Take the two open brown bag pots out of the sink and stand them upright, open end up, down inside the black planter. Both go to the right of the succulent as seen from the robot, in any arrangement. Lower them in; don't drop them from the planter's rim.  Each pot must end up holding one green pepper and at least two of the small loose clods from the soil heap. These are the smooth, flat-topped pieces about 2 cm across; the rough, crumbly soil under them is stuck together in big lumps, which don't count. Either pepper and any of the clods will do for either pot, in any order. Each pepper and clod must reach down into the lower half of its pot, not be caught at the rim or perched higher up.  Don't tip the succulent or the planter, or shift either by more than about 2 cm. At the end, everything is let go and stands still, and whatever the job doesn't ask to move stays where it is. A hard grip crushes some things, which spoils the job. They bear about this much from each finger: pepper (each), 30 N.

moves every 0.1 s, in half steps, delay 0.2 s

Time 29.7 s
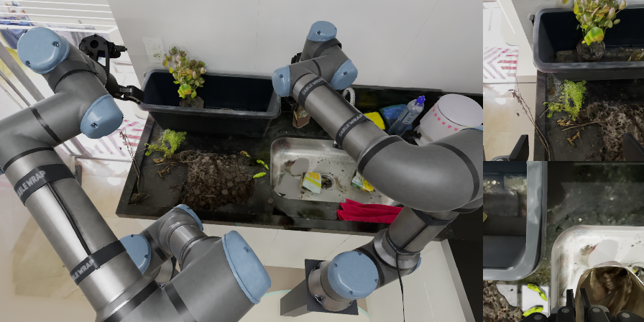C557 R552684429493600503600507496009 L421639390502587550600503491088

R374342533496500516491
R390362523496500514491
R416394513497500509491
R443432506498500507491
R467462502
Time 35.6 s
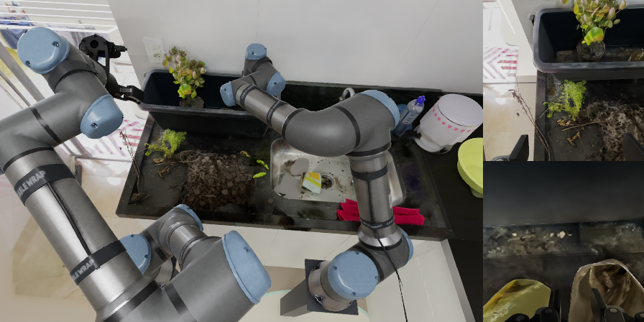C557 R510726459492600500599508489033 L421639390502587550600503491088

R502442501
R502442501
R502454501
R503466503
R503478503
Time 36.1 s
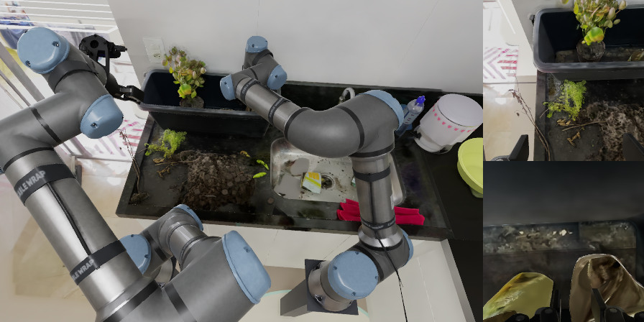C557 R510719459492600500599508489033 L421639390502587550600503491088

R503484503
R501488502
R501490502
R501492502
R501494502
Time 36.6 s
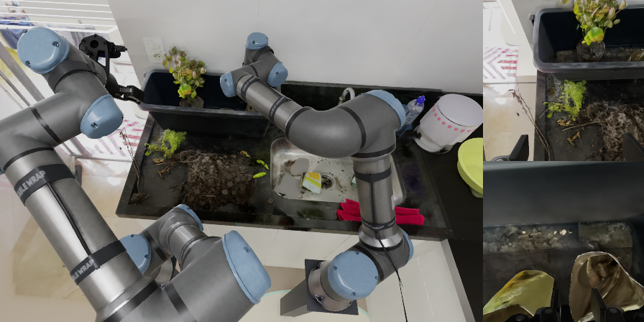C557 R510716459492600501599508489033 L421639390502587550600503491088

hold
hold
hold
hold
hold
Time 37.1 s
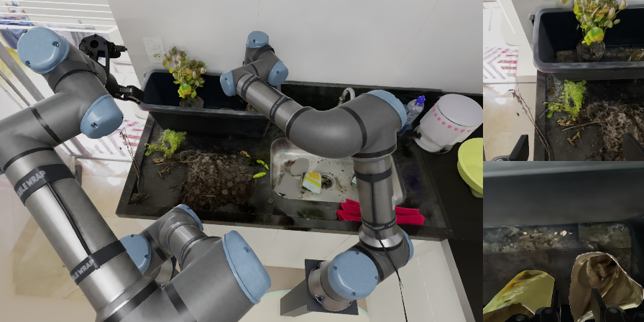C557 R511715459492600501599508489033 L421639390502587550600503491088

R498466473
R500390410500502500500
R506324346
R505340357
R510350357
R510402401
R506440436
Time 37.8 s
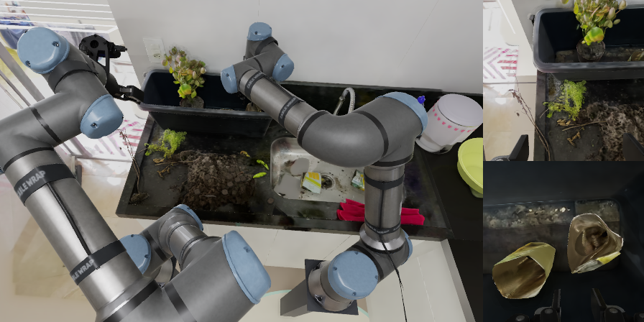C557 R511699447492600501599508488033 L421639390502587550600503491088

R504468463
R501486481
R499494490
R500500494
R499502496
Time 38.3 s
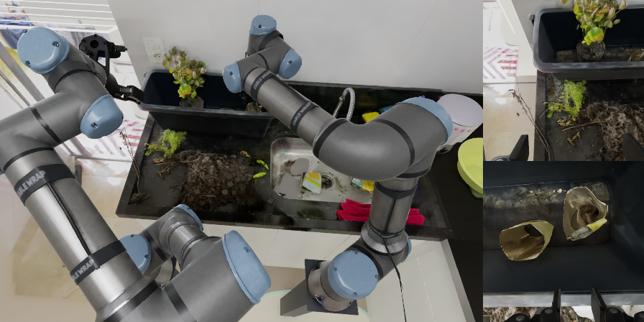C557 R512689437492600501599508488033 L421639390502587550600503491088

hold
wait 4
R498502492499502498500
R491508463
R483520422497506497500
R477532373496508495500
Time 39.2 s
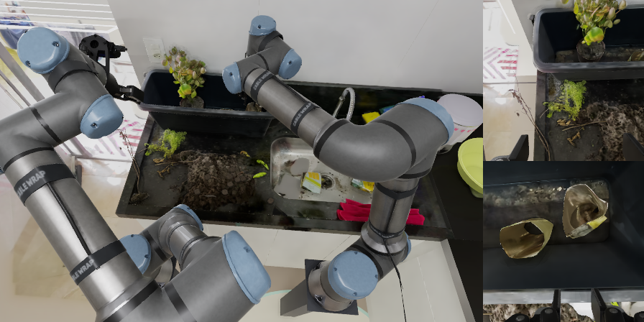C557 R512689436492600501599508488033 L421639390502587550600503491088

R476546328498510494500
R483562290498510492500
R497576267498512492500
R515586257500512492500
R519570313500510494500
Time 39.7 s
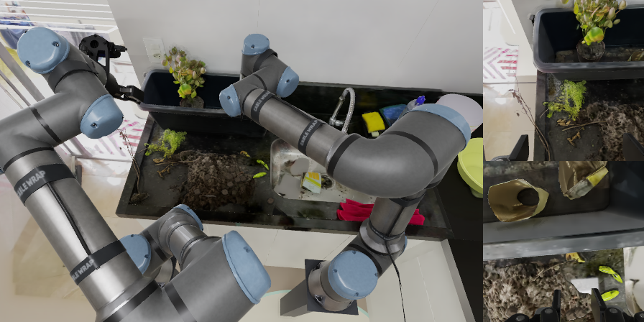C557 R508694416495600500599505484033 L421639390502587550600503491088

R530572322500510494500
R539570338500508494500
R542568354501508496500
R538556382501506496500
R528540421
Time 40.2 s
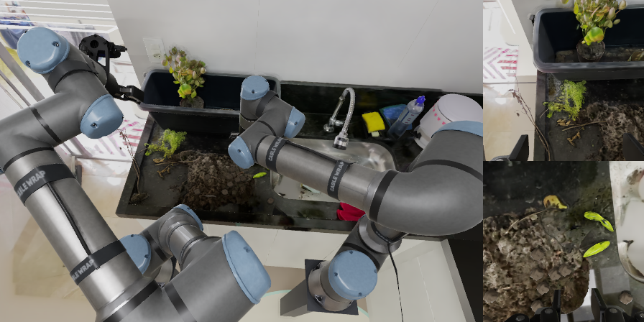C557 R511706386499600500598501478033 L421639390502587550600503491088

R517524453
R510512476
R505506488
R503502495
hold
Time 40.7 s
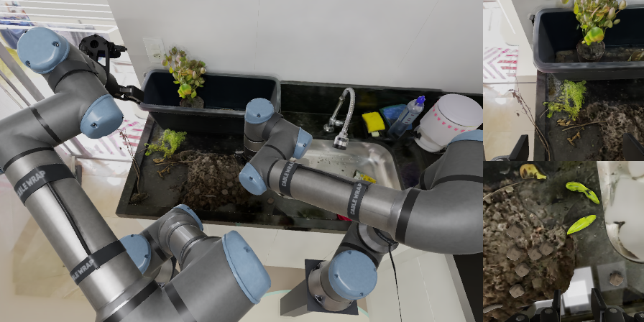C557 R515712374500600500597500476033 L421639390502587550600503491088

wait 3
R469520509
R407570517
R348626522
R334642518
R367618510
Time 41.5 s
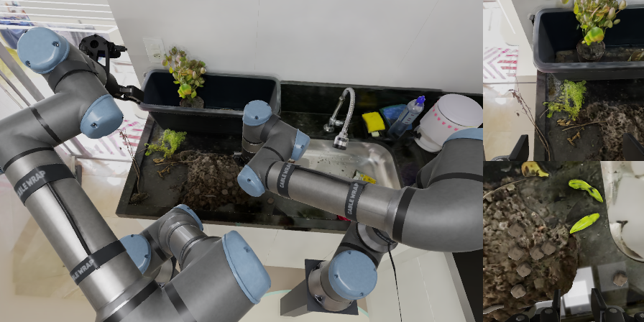C557 R512714375500600500597500476033 L421639390502587550600503491088

R412582505
R451548502
R475524501
R487512500
R494506500
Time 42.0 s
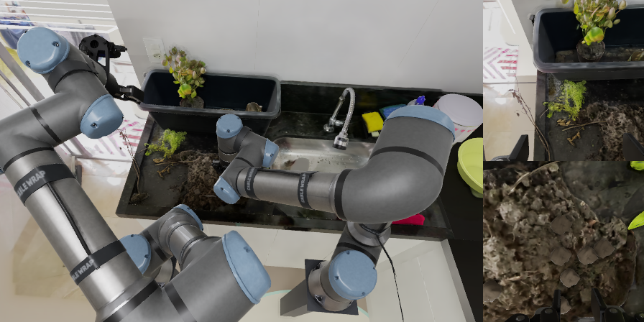C557 R494730377500600500597500476033 L421639390502587550600503491088

R498504499
R500500500
hold
hold
hold
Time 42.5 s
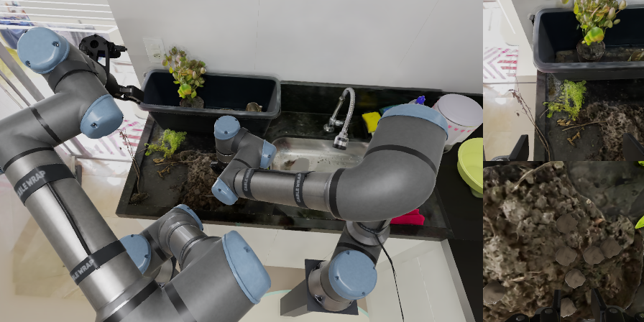C557 R493731377500600500597500476033 L421639390502587550600503491088

R502510499
R502522499
R502532501
R504540501
R504540501
R504538501
R504536499
R504532499
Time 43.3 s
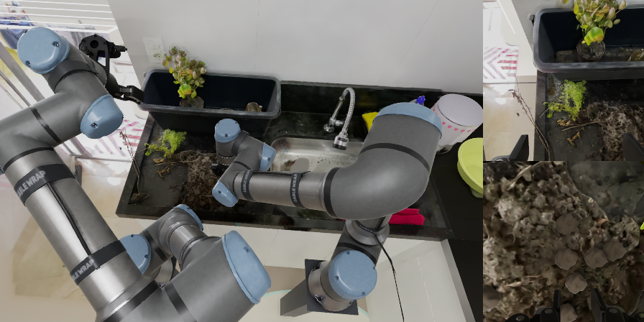C557 R493735377500600500597500476033 L421639390502587550600503491088

R504530499
R504528499
R502526501
R502524501
R502518501
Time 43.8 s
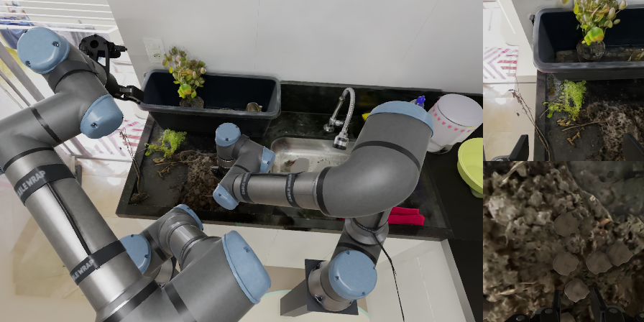C557 R493739377500600500597500476033 L421639390502587550600503491088

R502516501
R502516499
R502514499
R504512499
R504510499500502500478
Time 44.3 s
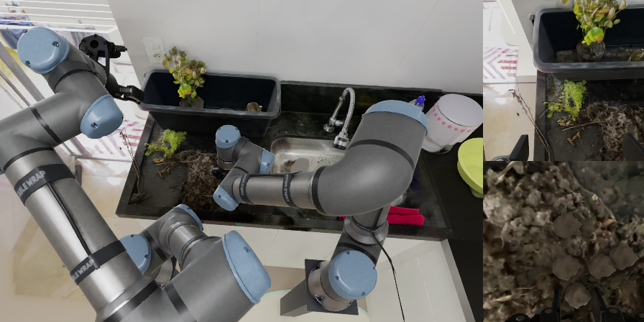C557 R493742377500600500597500476033 L421639390502587550600503491088

R502508499500502500478
R502506499500502500478
R502504499
R502504499500500500493
R502502499500500500494
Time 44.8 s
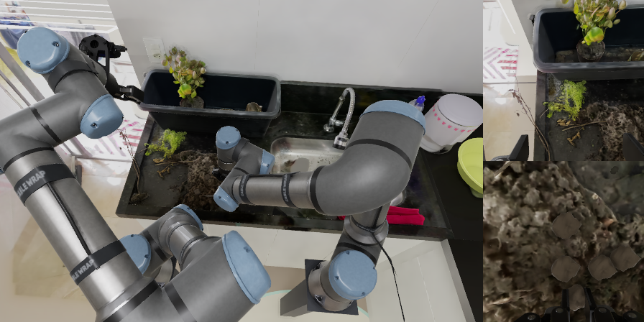C557 R493743377500600500597500476017 L421639390502587550600503491088

R502502499500500500494
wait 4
R500488500
R500476500
R500476500
R499476502
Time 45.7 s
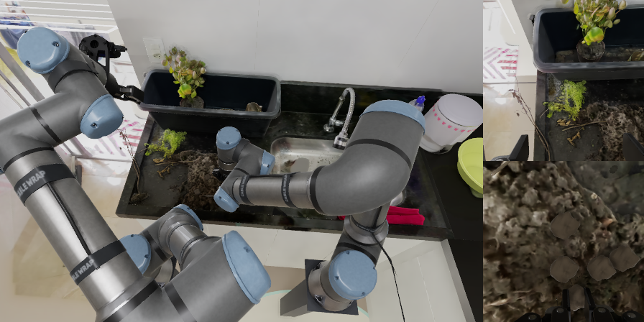C557 R494743377500600500597500475017 L421639390502587550600503491088

R497482503
R497488503
R496492501
R496492501
R496494501
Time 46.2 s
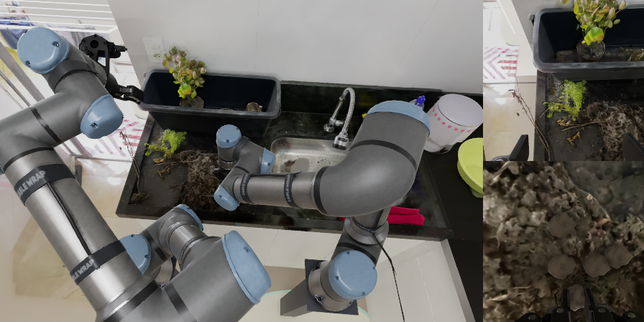C557 R494741376501600500597499475017 L421639390502587550600503491088

R496496501
hold
hold
hold
hold
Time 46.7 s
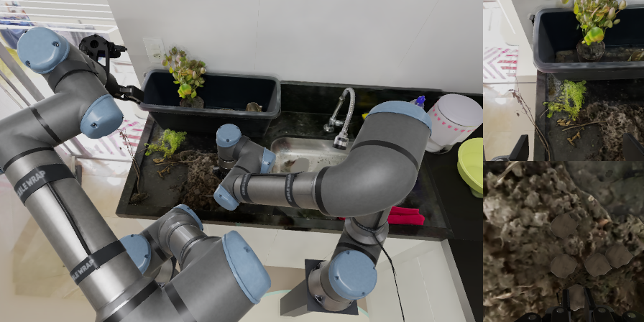C557 R494740377500600500597500475017 L421639390502587550600503491088

R497486505500498500490
R490444516500494500490
R486386529498488501490
R489326541498482501490
R497282545500478500490
R508272539500478500490
R514304527500482500490
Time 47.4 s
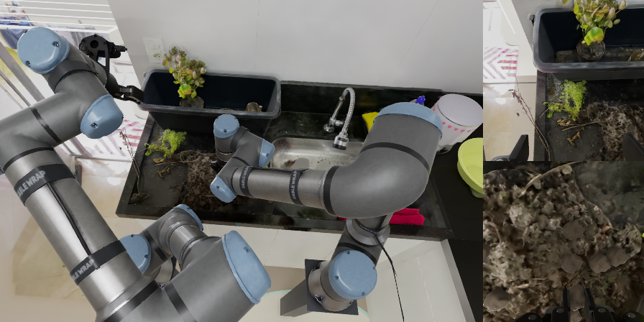C557 R492729380500600500598500480017 L421639390502587550600503491088

R515360516500488500490
R513414509500492500490
R510454505
R507478502
R505490503
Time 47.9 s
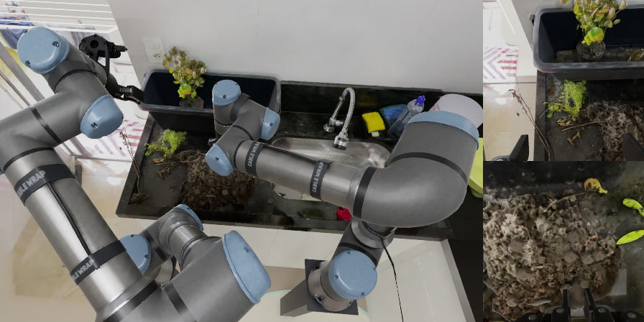C557 R493703384500600500599500488017 L421639390502587550600503491088

R502496501
hold
hold
hold
hold
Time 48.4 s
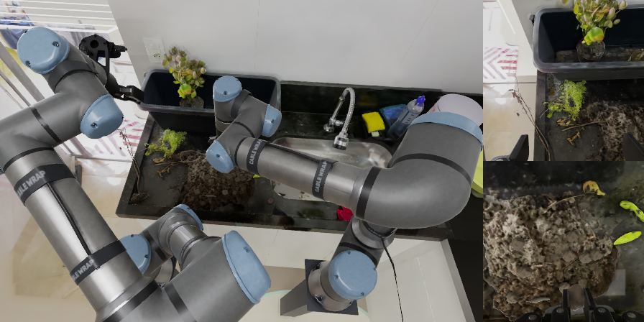C557 R493701384500600500599500489017 L421639390502587550600503491088

R495498512
R486484544
R474468593501496502490
R465454648501492502490
R463442699502488501490
R470438736502486501490
R486442755502484501490
R497458699502488501490
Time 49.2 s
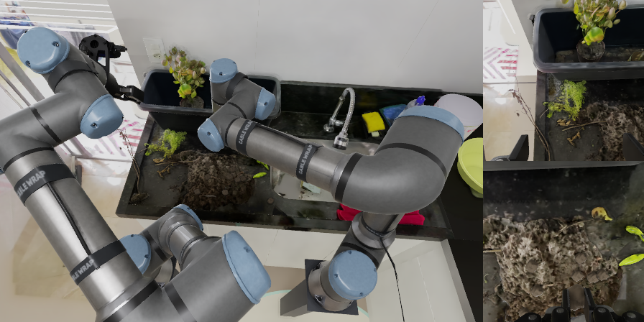C557 R489695400499600501600501492017 L421639390502587550600503491088

R511468689502488499490
R519478661502490499490
R521484632502492499490
R517492593
R511498557
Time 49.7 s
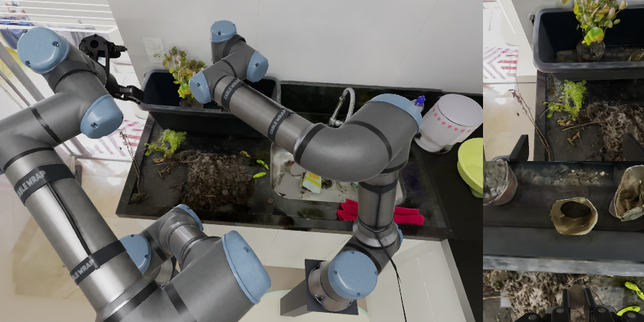C557 R489688431498600502600502498017 L421639390502587550600503491088

R507500529
R502502514
R500504506
R501504504
R501504502
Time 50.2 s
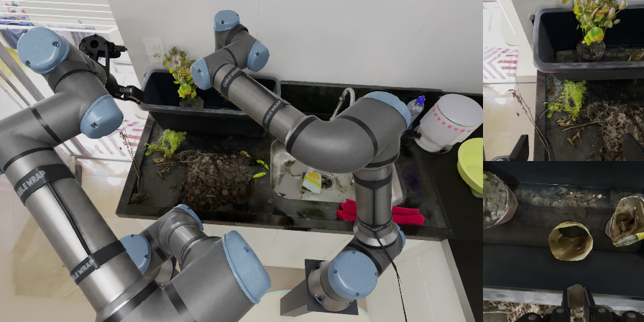C557 R490687440498600503600502500017 L421639390502587550600503491088

hold
hold
hold
R497550524
R497642566499496496490
R498692584499496496490
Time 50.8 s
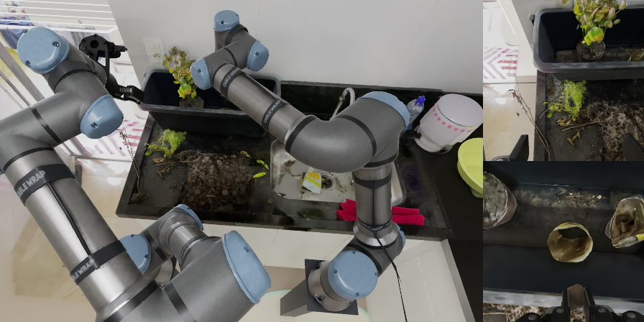C557 R490688440498600502600502500017 L421639390502587550600503491088

R499670573499496496490
R500624550
R502572529
R502536514
R502518506
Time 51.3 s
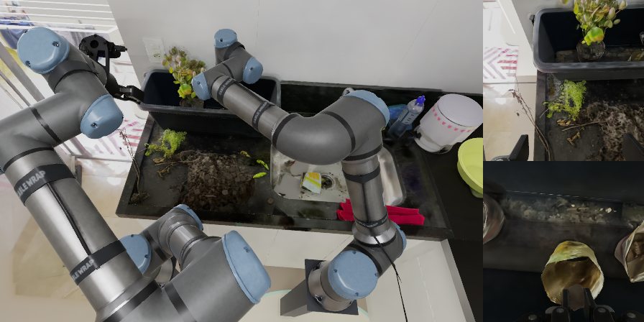C557 R490708450500600502600500502017 L421639390502587550600503491088

R501508502
hold
hold
hold
hold
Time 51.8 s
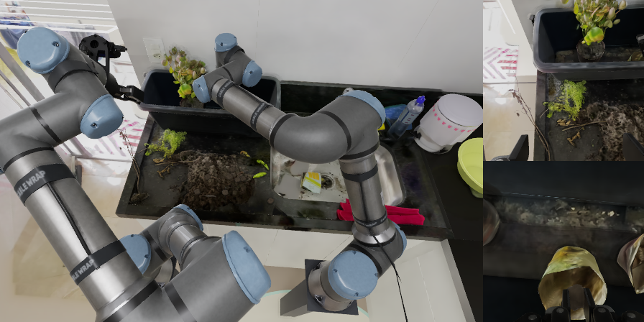C557 R490712451500600502600500502017 L421639390502587550600503491088

hold
R498528501
R499586498
R499614498
R499604498
R499576498
R499544498
R499522498
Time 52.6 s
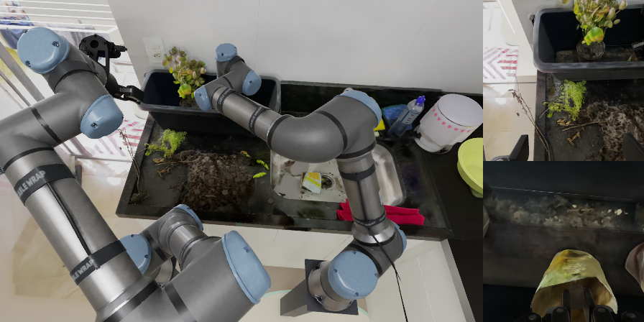C557 R490723451500600502600500502017 L421639390502587550600503491088

R499512498
R499506498
R498500501
R498498501
R498496501
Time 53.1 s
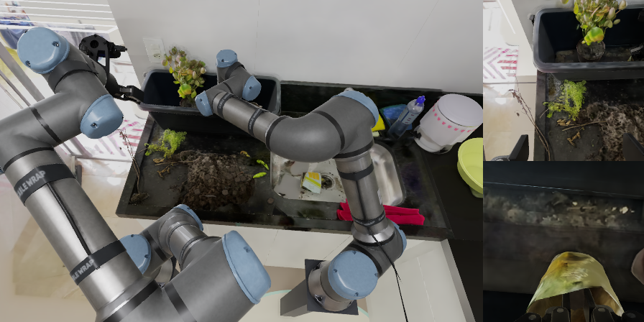C557 R490727451500600502600500502017 L421639390502587550600503491088

R498496501
R498494501
R500496500
hold
R500498500500500500514
R500498500500500500506
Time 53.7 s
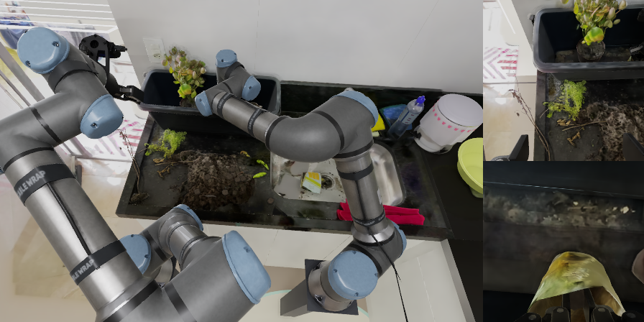C557 R490727451500600502600500502017 L421639390502587550600503491088

R500498500500500500506
R500498500500500500506
hold
hold
hold
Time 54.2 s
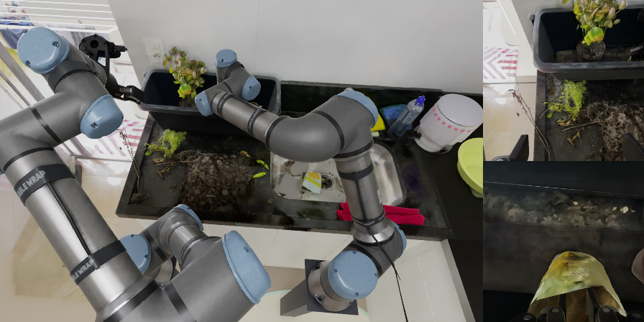C557 R490727451500600502600500502023 L421639390502587550600503491088

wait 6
R500490500
R500478500
R500466500
R500458500
R500454500
R500452500
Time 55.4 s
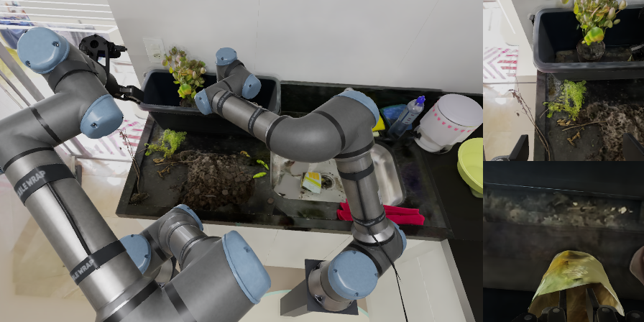C557 R490724451500600502600500502022 L421639390502587550600503491088

R500450500
R500460500
R500462500500500500511
R500466500500500500511
R500474500500500500511
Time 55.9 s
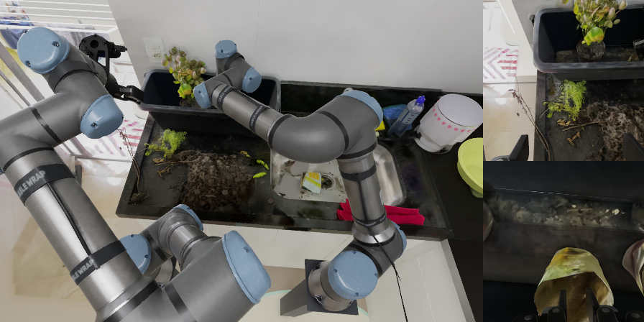C557 R490718451500600502600500502022 L421639390502587550600503491088

R500482500500500500511
R500490500
R500494500
hold
hold
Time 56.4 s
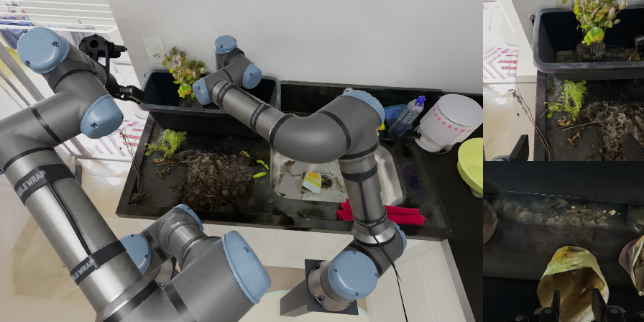C557 R490714451500600502600500502034 L421639390502587550600503491088

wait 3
R500478492501502502500
R499420469503504510500
R499348435508508519500
R504288403509510524500
R506318415509508522500
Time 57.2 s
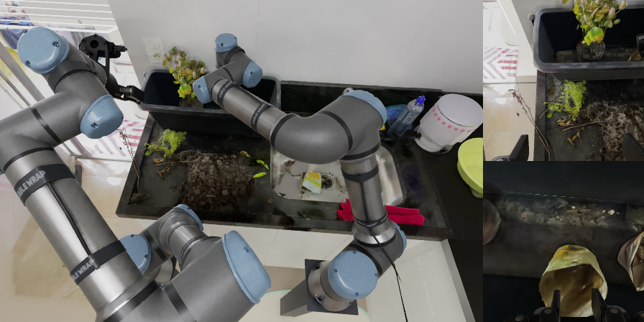C557 R490710450499600502600501501034 L421639390502587550600503491088

R509316405507508523500
R511352419506506519500
R509394439504504513500
R507432460502502508500
R506464477
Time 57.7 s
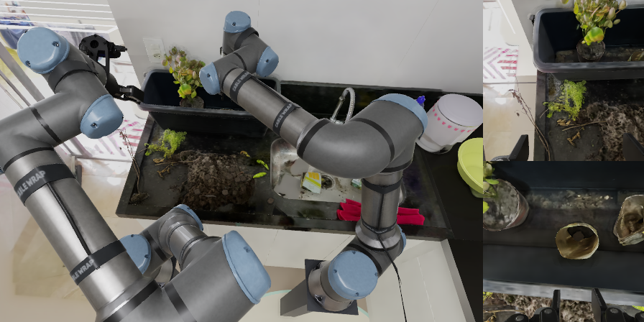C557 R491682437487599507599513498033 L421639390502587550600503491088

R503484489
R502494493
R501500496
hold
hold
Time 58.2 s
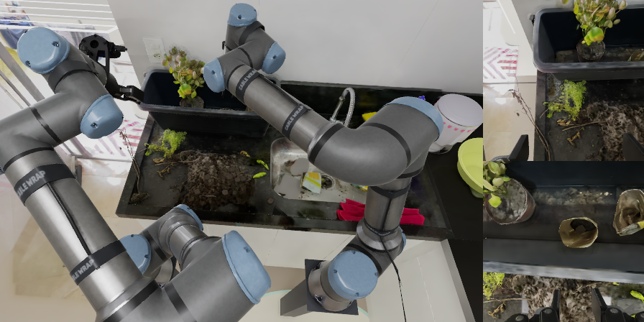C557 R491676433485598508599516497033 L421639390502587550600503491088

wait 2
R496514495500498500500
R491550476499490496500
R484602446498478492500
R482658411498462488500
R487706374497450482500
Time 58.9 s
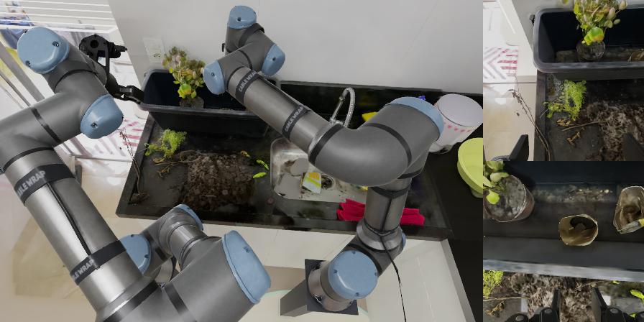C557 R491678432485599507599515498033 L421639390502587550600503491088

R493672393498458486500
R505688371497452484500
R520692358497450482500
R533696346497446482500
R543682351497450482500
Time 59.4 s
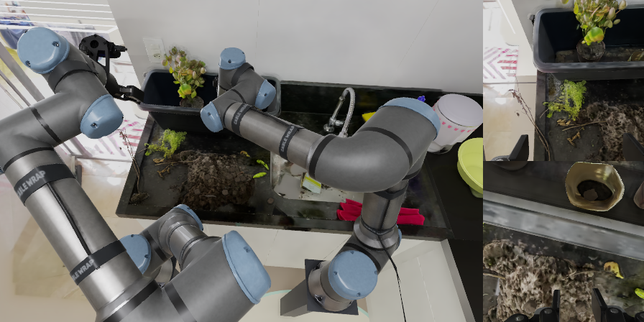C557 R489704416491600503598508519033 L421639390502587550600503491088

R543644379496460487500
R534596417497472490500
R521556452498484494500
R512528476499490496500
R505512490
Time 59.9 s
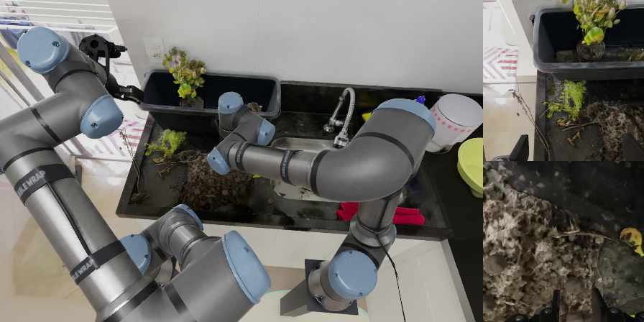C557 R494729397499600500591501541033 L421639390502587550600503491088

R501504496
R500502500
hold
hold
hold
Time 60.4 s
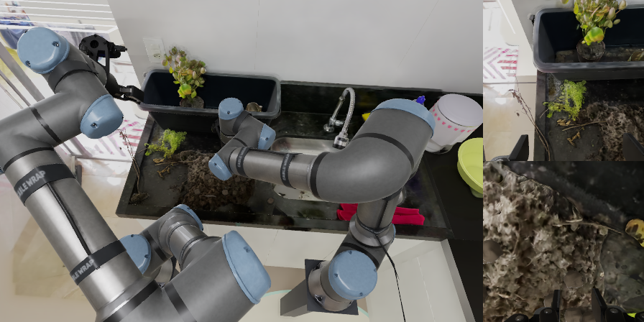C557 R495731394500600499590500544033 L421639390502587550600503491088

R500512500
R500522500
R500532500
R502538499
R502540499
R501538498
R501534498
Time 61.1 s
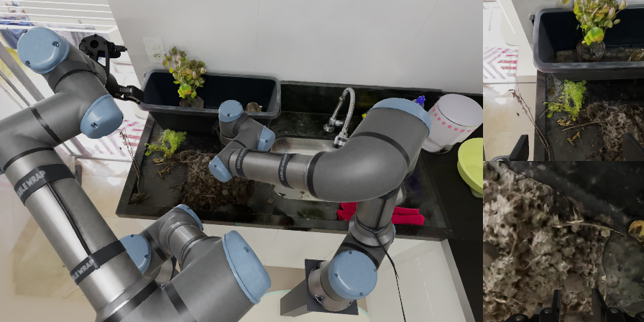C557 R495734395500600500590500544033 L421639390502587550600503491088

R501532498
R501528498
R500526500
R500524500
R500522500
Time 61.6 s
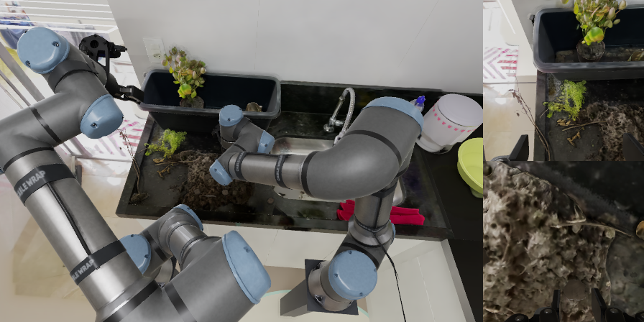C557 R495739394500600500590500544033 L421639390502587550600503491088

R502518499
R502516499
R502514499
R502514499
R502512499
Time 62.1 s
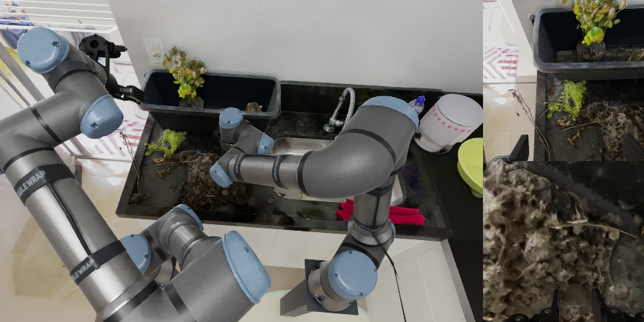C557 R495742394500600500590500544033 L421639390502587550600503491088

R502510499500502500477
R502508499500502500477
R501506498500502500477
R501504498
R502502499500500500492
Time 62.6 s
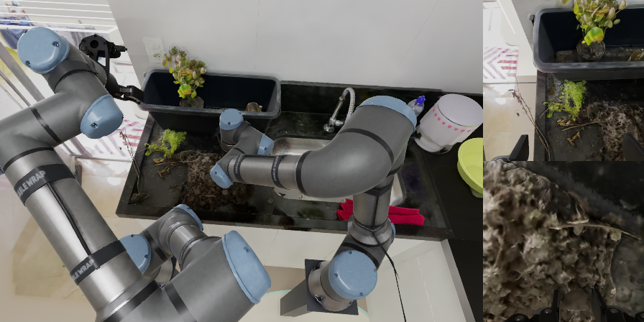C557 R495743394500600500590500544026 L421639390502587550600503491088

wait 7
R500488500
R500476500
R500476500
R496476501
R496482501
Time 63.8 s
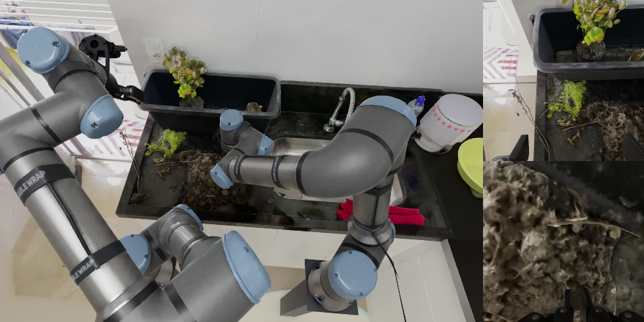C557 R496743394500600500590500544012 L421639390502587550600503491088

R496488501
R496492501
R496494501
R496494501
R498496501
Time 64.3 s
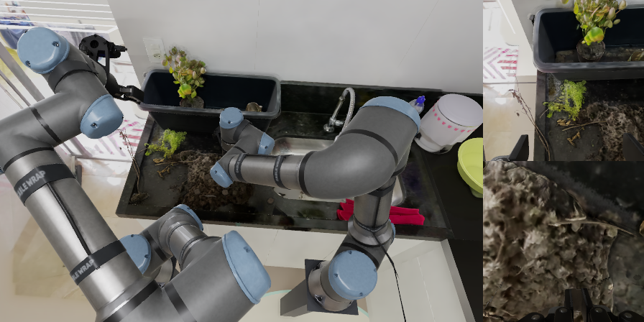C557 R496741394500600500590500544012 L421639390502587550600503491088

hold
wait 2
R499486502
R494444508
R491384513
R494324514
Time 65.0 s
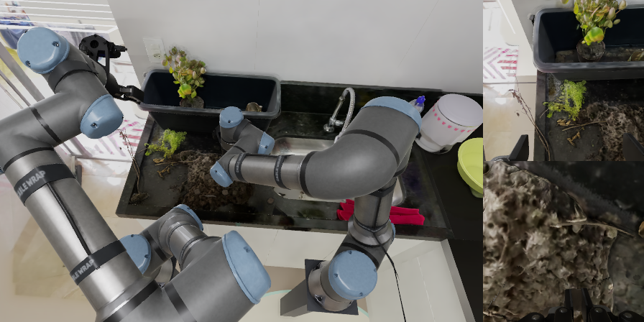C557 R495740394500600500590500544012 L421639390502587550600503491088

R503282510
R511274503
R516308497
R515364495
R513418496
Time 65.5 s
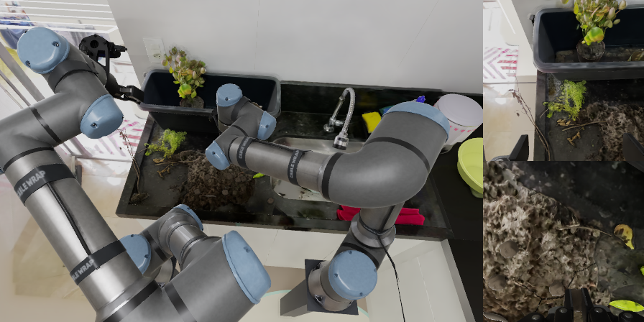C557 R494715396500600500590500544012 L421639390502587550600503491088

R510458499
R506480500
R504492501
R502496501
hold
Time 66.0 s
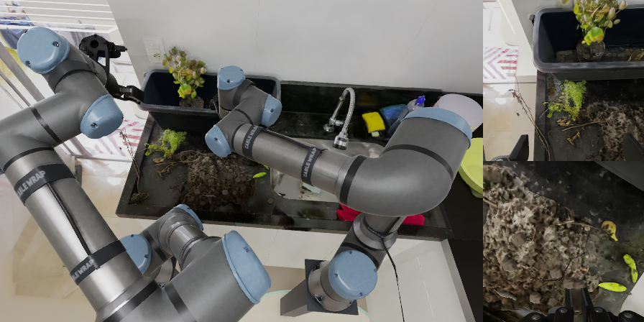C557 R496702395500600500590500544012 L421639390502587550600503491088

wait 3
R497498509
R486486538500504500500
R475468578500508500500
R468452622499514498500
R465440661499518498500
